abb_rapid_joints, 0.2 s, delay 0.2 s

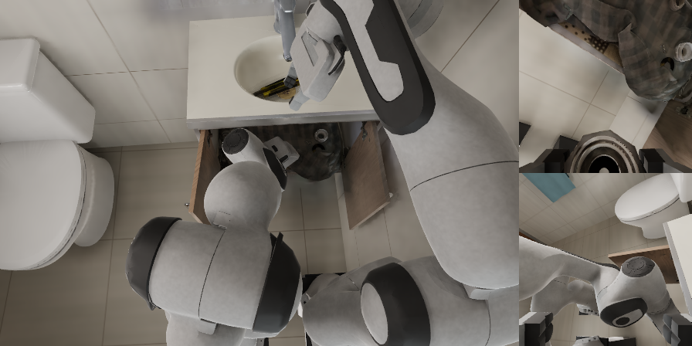R joints 25 -15 -21 -104 31 66 -25, 376 -12 664, -45 50 -74, 86 1 -51, 77. L joints -8 -4 -11 -160 -49 153 42, 353 13 237, -1 -34 -94, 48 -82 29, 47. Camera 29 56 1199, 33 0 -94, -5 -100 -2
T_ROB_R: MoveAbsJ [24.6,-14.7,-20.7,-104.0,30.9,66.3,-24.5], vmax, fine, tool0;
T_ROB_R: g_MoveTo 77.1;
T_ROB_L: MoveAbsJ [-7.8,-4.3,-11.0,-160.1,-48.8,153.4,42.0], vmax, fine, tool0;
T_ROB_L: g_MoveTo 46.9;

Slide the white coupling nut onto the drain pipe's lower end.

T_ROB_R: g_MoveTo 78.0;
T_ROB_L: MoveAbsJ [-7.9,-31.8,-2.1,-165.0,-57.0,132.3,46.9], vmax, fine, tool0;
T_ROB_L: g_MoveTo 41.3;
